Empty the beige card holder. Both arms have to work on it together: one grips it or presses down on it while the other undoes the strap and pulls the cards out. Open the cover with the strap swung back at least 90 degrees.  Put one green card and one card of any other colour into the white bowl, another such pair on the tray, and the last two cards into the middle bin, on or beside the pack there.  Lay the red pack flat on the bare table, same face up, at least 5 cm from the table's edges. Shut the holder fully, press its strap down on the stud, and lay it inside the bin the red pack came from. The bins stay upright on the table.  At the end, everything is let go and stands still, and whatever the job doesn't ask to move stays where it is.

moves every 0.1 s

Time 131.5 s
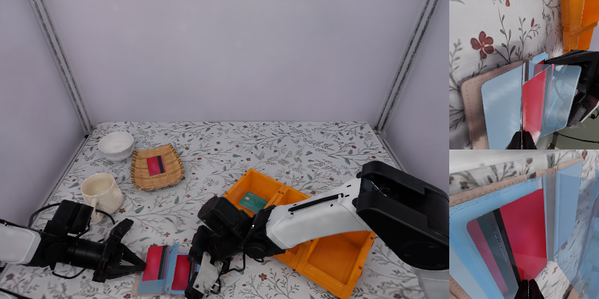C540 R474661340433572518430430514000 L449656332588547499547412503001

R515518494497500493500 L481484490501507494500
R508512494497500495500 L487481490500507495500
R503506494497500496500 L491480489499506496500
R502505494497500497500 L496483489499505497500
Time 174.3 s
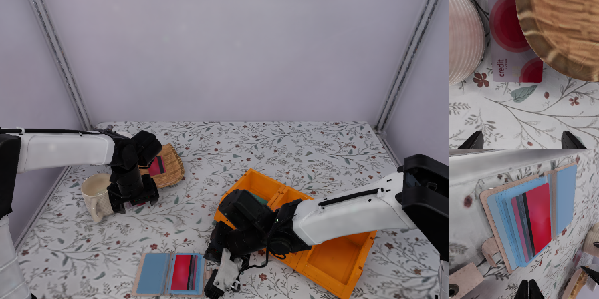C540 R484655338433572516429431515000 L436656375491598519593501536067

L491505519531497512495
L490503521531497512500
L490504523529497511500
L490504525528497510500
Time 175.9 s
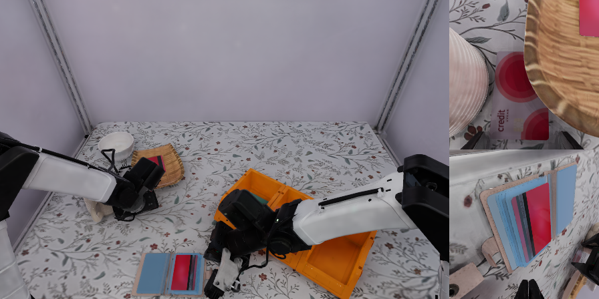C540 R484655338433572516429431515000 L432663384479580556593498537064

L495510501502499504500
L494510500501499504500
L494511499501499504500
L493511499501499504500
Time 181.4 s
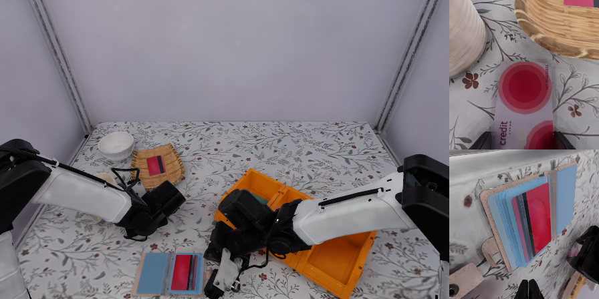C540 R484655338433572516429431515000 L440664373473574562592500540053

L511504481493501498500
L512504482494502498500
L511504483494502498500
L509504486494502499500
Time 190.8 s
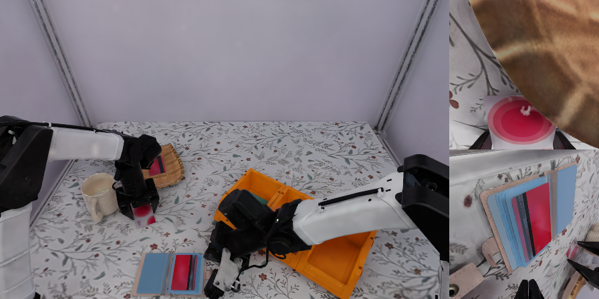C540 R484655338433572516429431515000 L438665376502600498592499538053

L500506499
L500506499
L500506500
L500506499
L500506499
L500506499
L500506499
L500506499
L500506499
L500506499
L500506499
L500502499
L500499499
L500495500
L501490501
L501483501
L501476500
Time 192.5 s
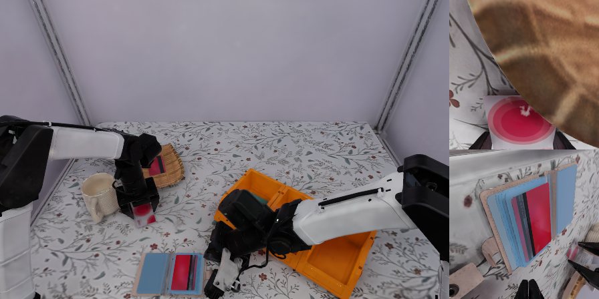C540 R484655338433572516429431515000 L438664376502600497592499538053

L500471499
L500467498
L500472498
L500475498
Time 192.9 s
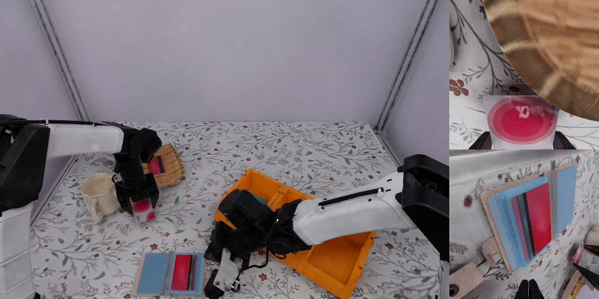C540 R484655338433572516429431515000 L439661376501600495592501538053

L500479498
L500481499
L501481500
L501481501503500498500
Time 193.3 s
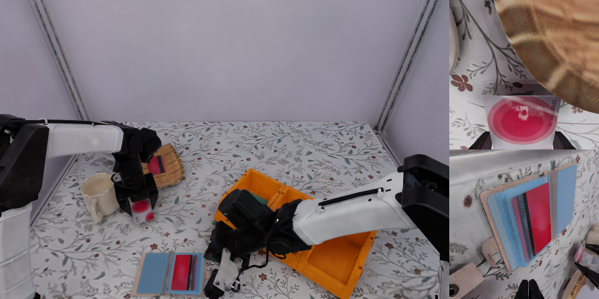C540 R484655338433572516429431515000 L438660375501600494592502538053

L501482502503500499500
L501487502
L500495501
L499502499
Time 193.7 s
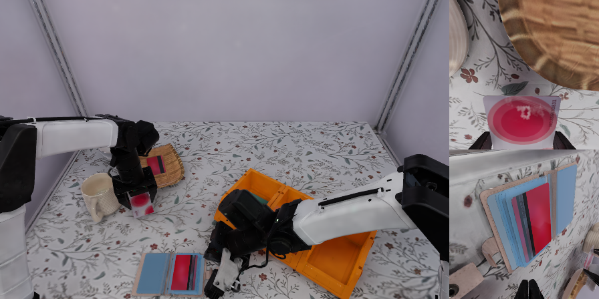C540 R484655338433572516429431515000 L439655376502600497592499538053

L499504498
L500504499
L500504500
L500504500
L500504500
L500504500
L500504500
L500504500
L500503500
L500503499
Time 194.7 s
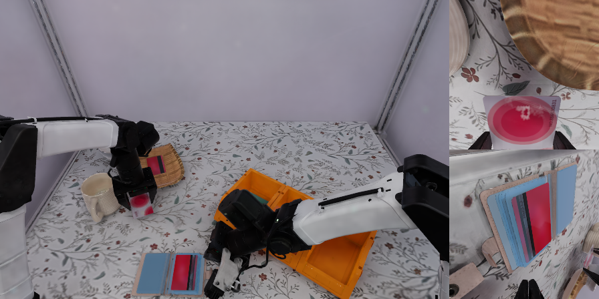C540 R484655338433572516429431515000 L439655376502600497592499538053

L500503500
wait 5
L500489502502502500500
L500477504503503500500
L498468511505504501500
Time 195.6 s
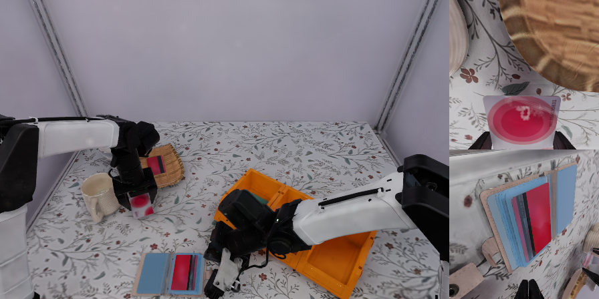C540 R484655338433572516429431515000 L439655377502600497593499538053

L495460517507506501500
L487462527509507502500
L479467532509508503500
L478476525506506503500
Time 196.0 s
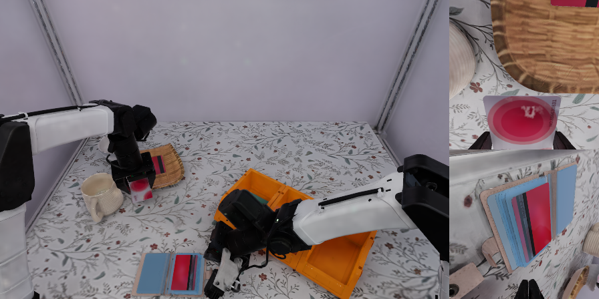C540 R484655338433572516429431515000 L438646385503600505594496533053

L477482528506507504500
L477488529506509504500
L480491527505508504500
L477488533507508504500
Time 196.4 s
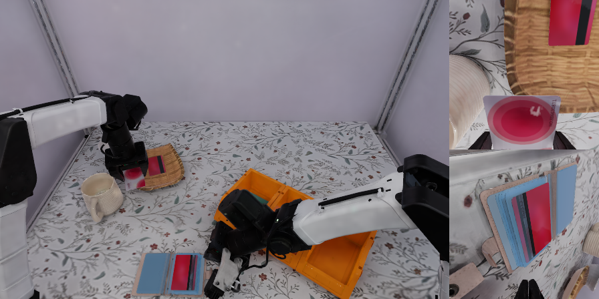C540 R484655338433572516429431515000 L432643393501599510596496528053

L477486538508509504500
L481486534508508503500
L478488535508508503500
L475490536508508503500
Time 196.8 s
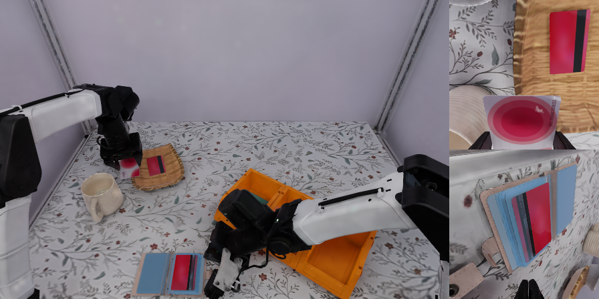C540 R484655338433572516429431515000 L427641402500599516598496522053

L479490533508508503500
L476491537509508503500
L475491539510509503500
L479490537510508503500
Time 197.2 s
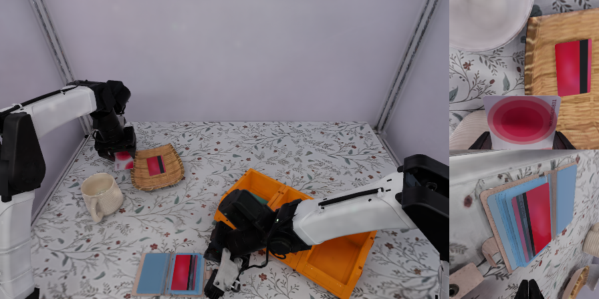C540 R484655338433572516429431515000 L421641411500598521599497515053

L476491540511508503500
L475492541511508503500
L478492538510507502500
L476492540511507502500
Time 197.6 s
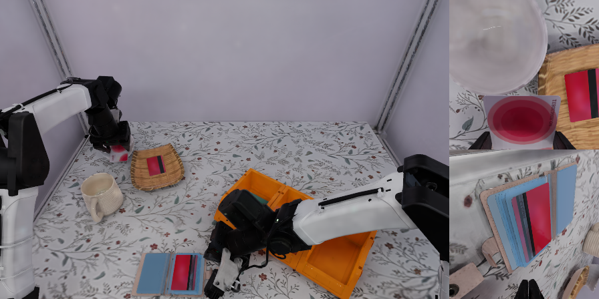C540 R484655338433572516429431515000 L414641421499596526599498510053

L477492537510507502500
L479490537511507502500
L485490530509506501500
L488490525508506501500
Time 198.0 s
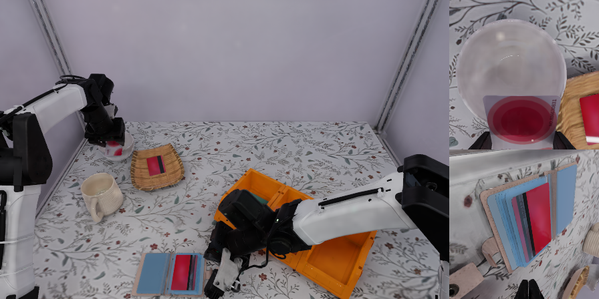C540 R484655338433572516429431515000 L408642428498595531600500506053

L490489523508505500500
L491489523508505500500
L490490522507504499500
L491490520507504499500
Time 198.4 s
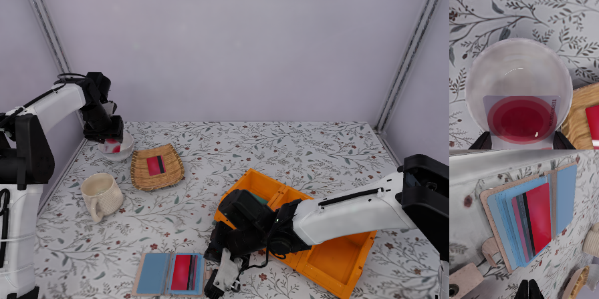C540 R484655338433572516429431515000 L406642432498594534600501503053

L492491518507504499500
L493491516506504499500
L494490518507503499500
L494490518507503499500
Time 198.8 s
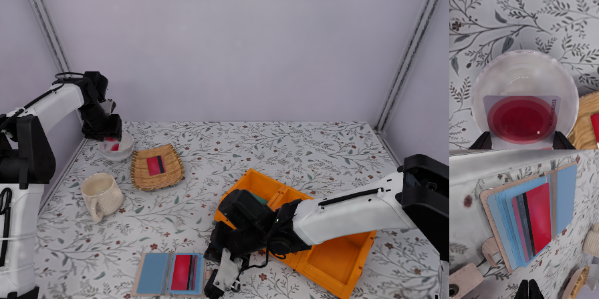C540 R484655338433572516429431515000 L404642435499593536600501501053

L495490514506502499500
L497489512505502499500
L497488511506502498500
L498488510505502498500
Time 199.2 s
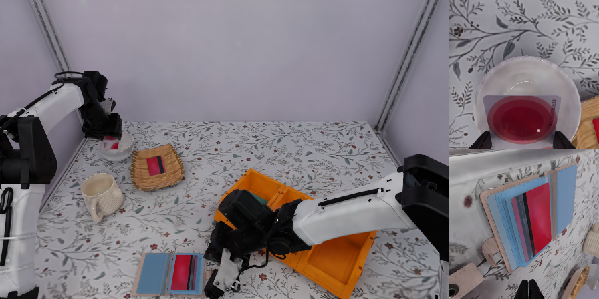C540 R484655338433572516429431515000 L404642436499593537600501500053

L498490507504502498500
L498490507504501499500
L498491507504501499500
L499493506504501499500
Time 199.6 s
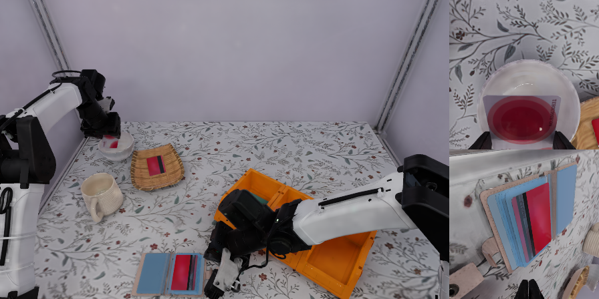C540 R484655338433572516429431515000 L403641437500592538600500499053

L500494505
L500496503
L501497501
L501498500
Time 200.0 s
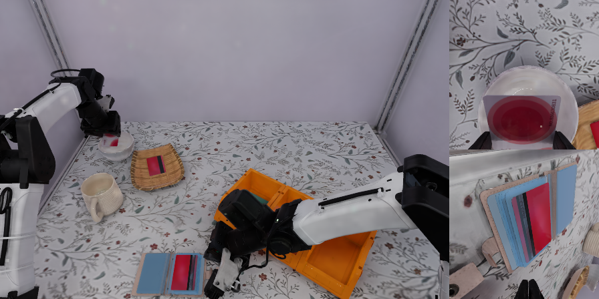C540 R484655338433572516429431515000 L403641439501591540600499498053

L500498499
L500498498
L500498498
L500499498
L500499498
L500498498
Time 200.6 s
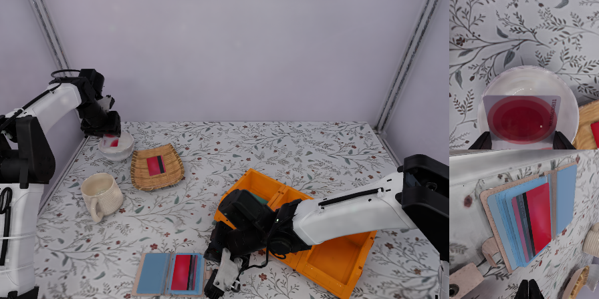C540 R484655338433572516429431515000 L403641438501592540600499498053

L500497499
L500496499
L500496499
L500496499
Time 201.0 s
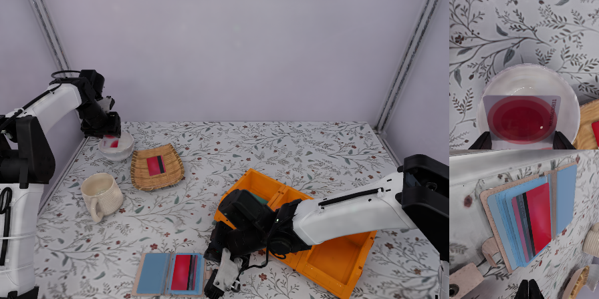C540 R484655338433572516429431515000 L403641438501592540600499498053

L500495500
L500495501
L500497501
hold
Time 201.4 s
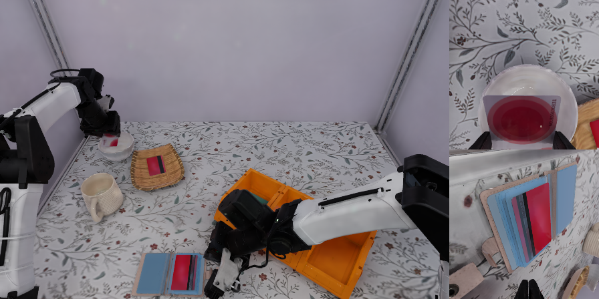C540 R484655338433572516429431515000 L403640438501592540600499498053

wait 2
L502507503497499500500
L503514505494499500500
L503517505494500500500
L504536500490500500500
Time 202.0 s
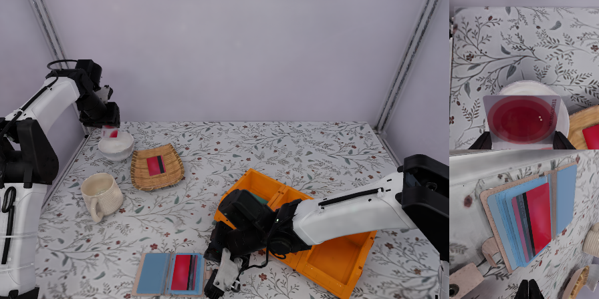C540 R484655338433572516429431515000 L403635442501589545600499498053

L505549492486500500500
L505544493487500500500
L505537495490500500500
L505532495492500500500
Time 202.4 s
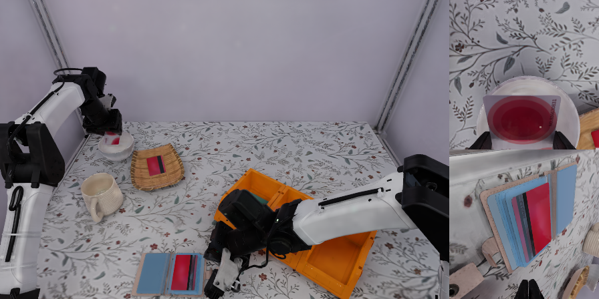C540 R484655338433572516429431515000 L403641442501592539600499498053

L505531495493500500500
L505533495494500500500
L505536496494500500500
L505535497495500500500
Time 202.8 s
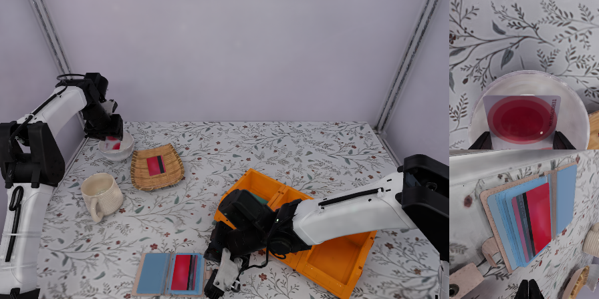C540 R484655338433572516429431515000 L403647440501594535600499498053

L505522500
L505516502
L505513500
L505510500
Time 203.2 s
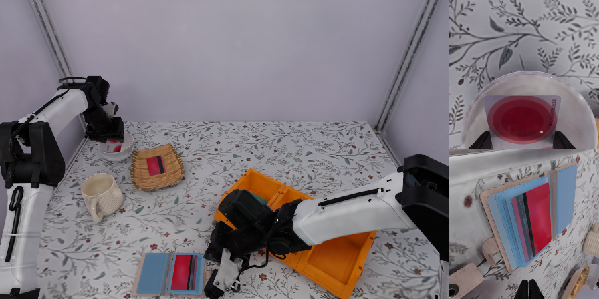C540 R484655338433572516429431515000 L403649441501594535600499498053

L505511500
L505511499
L504510499
L503510498
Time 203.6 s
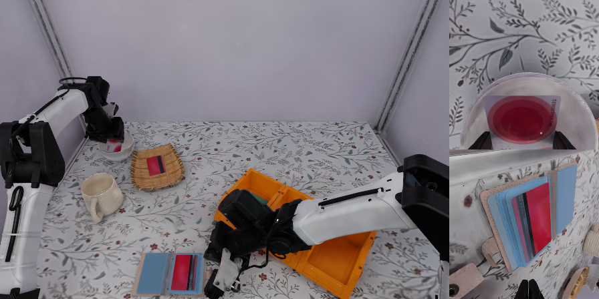C540 R484655338433572516429431515000 L403649441501593536600499499053

L501509498
L501509499
L501506500
L501505500
L501505500
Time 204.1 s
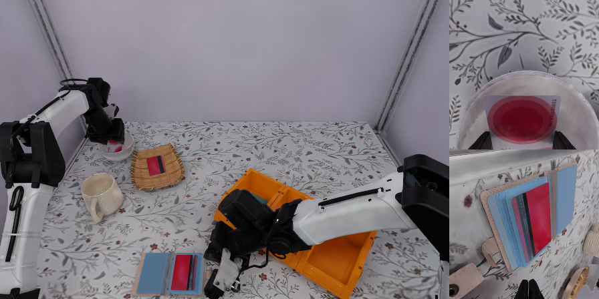C540 R484655338433572516429431515000 L403650440501594535600499499053

L500504500
L500503500
hold
hold
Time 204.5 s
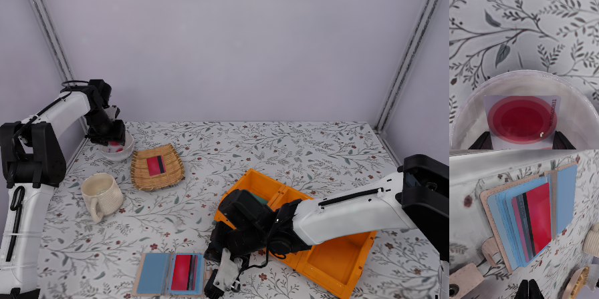C540 R484655338433572516429431515000 L404652440501594534600499499053

L499498501
L499498501
hold
L499498501
L499498501
L499498501
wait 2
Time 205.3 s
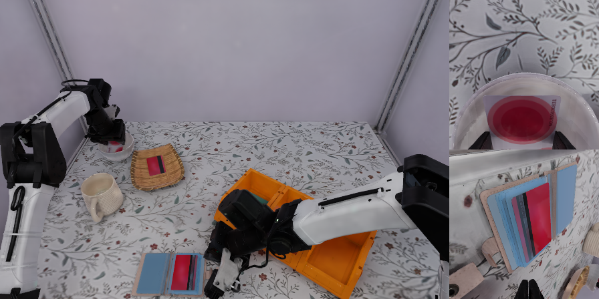C540 R484655338433572516429431515000 L404651441501594535600499499053

hold
L500501498
L500501498
L500501498499500500514
L500501498499500500512
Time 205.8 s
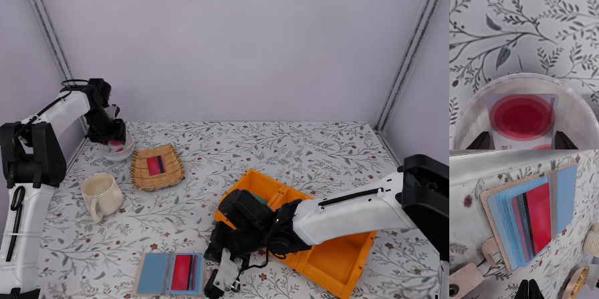C540 R484655338433572516429431515000 L404651441501594535600499499061

L500501498499500500508
L500501498
hold
hold
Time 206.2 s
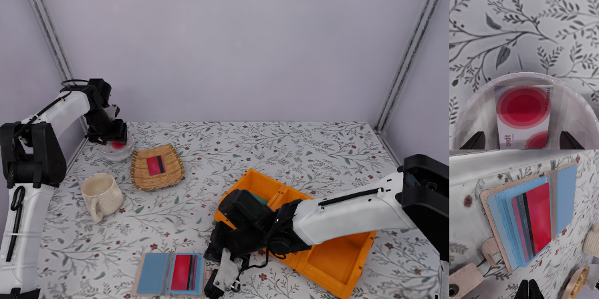C540 R484655338433572516429431515000 L404651441501594534600499499065

hold
hold
L500487496
L500474491
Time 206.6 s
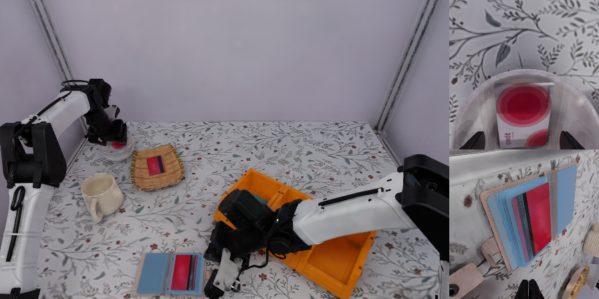C540 R484655338433572516429431515000 L404651440501594533600499499065

L504464484500500499500
L507456478500500498500
L515457469500501495495
L523459462501502492495
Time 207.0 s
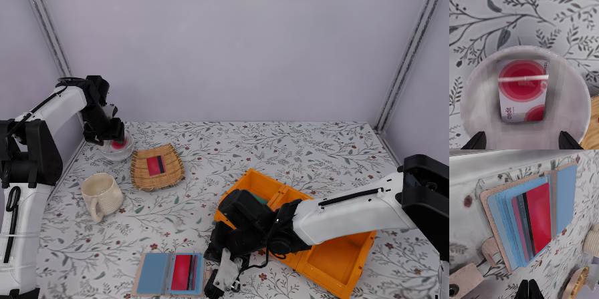C540 R484655338433572516429431515000 L404646433502596528600499499062

L530467458500502489494
L525474475503502490500
L526478481504501489494
L527483479503501488494
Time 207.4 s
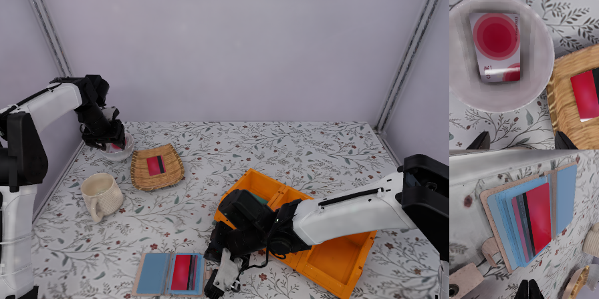C540 R484655338433572516429431515000 L411642422509597524600492497055

L531485468501502487494
L527480476503502489500
L530477476505502488494
L530478476505502487494
